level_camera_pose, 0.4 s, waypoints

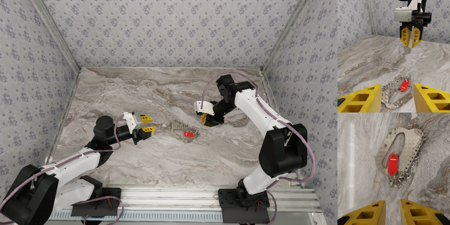R 152 730 407, -47 88 -1, 0 1 100, 13. L -69 676 364, 91 11 39, 39 3 -92, 30. Camera 871, 0 85 53, 100 0 0
R538683352453588499500501600013 L483669341591511539539503408030

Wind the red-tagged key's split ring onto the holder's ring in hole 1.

R539682351453588499499501600014 L483669341591511539539502408029
